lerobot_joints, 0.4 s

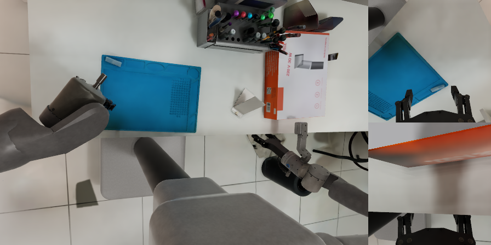R joints 15 96 -97 -112 90 -15 -4, 150 -389 95, 40 19 -89, 1 -98 -21, 72. L joints -109 71 128 -128 58 -58 -37, 289 235 254, 8 -7 -99, 59 80 -1, 72. Camera 294 207 892, -11 -31 -94, 5 -95 31
{"right_j1.pos": 15.2, "right_j2.pos": 96.4, "right_j3.pos": -97.2, "right_j4.pos": -112.1, "right_j5.pos": 90.0, "right_j6.pos": -14.6, "right_j7.pos": -3.7, "right_grip.pos": 99, "left_j1.pos": -108.9, "left_j2.pos": 71.0, "left_j3.pos": 127.6, "left_j4.pos": -127.8, "left_j5.pos": 58.0, "left_j6.pos": -58.2, "left_j7.pos": -37.2, "left_grip.pos": 99}

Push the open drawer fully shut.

{"right_j1.pos": 13.9, "right_j2.pos": 97.5, "right_j3.pos": -98.7, "right_j4.pos": -113.1, "right_j5.pos": 88.9, "right_j6.pos": -17.7, "right_j7.pos": -3.7, "right_grip.pos": 100, "left_j1.pos": -108.9, "left_j2.pos": 71.0, "left_j3.pos": 127.6, "left_j4.pos": -127.8, "left_j5.pos": 58.0, "left_j6.pos": -58.2, "left_j7.pos": -37.2, "left_grip.pos": 100}
